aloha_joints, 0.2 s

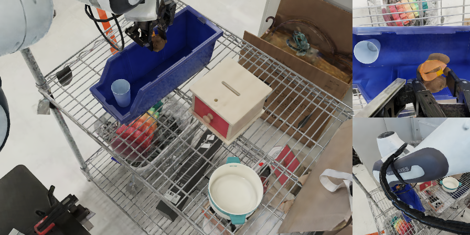R joints 31 55 -15 -66 10 125 110, 749 277 173, 12 -1 -99, 99 -4 12, 35. Camera 315 -229 903, 37 37 -86, 71 -71 0
[0.534, 0.951, -0.255, -1.150, 0.176, 2.181, 1.913, 0.41]

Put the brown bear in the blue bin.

[0.529, 0.990, -0.246, -1.170, 0.186, 2.241, 1.906, 0.00]
